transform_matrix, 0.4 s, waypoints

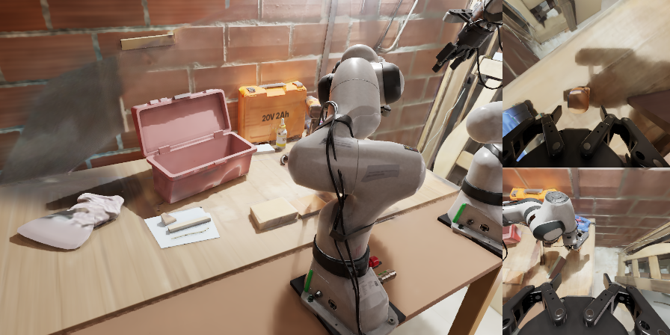R 298 -391 391, 48 1 -87, -1 -100 -1, 90. L 530 -304 55, -1 0 -100, -79 61 1, 84. Camera -408 725 633, 78 -41 -48, -47 -88 0
right matrix: 0.875 -0.008 0.485 0.298 -0.012 -1.000 0.006 -0.391 0.485 -0.011 -0.875 0.391; gripper: 0.090
left matrix: -0.608 -0.794 -0.009 0.530 -0.794 0.608 0.005 -0.304 0.002 0.010 -1.000 0.055; gripper: 0.084

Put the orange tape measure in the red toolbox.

left matrix: -0.597 -0.802 0.001 0.532 -0.802 0.597 0.003 -0.312 -0.003 0.001 -1.000 0.016; gripper: 0.083
